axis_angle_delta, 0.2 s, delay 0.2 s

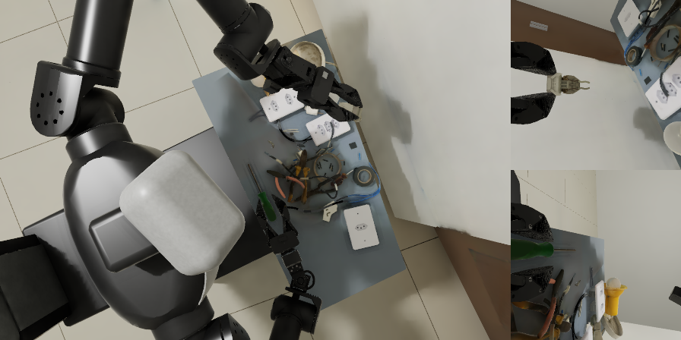R 213 -66 34, 6 97 -24, 100 -6 -1, 37. L 507 43 265, 58 -63 -51, 70 71 -8, 23. Camera 217 -17 1257, 0 4 -100, 90 -44 -1

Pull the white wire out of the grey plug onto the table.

right position: 6.1 2.4 8.7; rotation: 0.48 0.33 -0.81 19.4; gripper: 3.2
left position: 0.0 0.0 0.0; rotation: -0.83 0.43 -0.35 0.1; gripper: 1.1
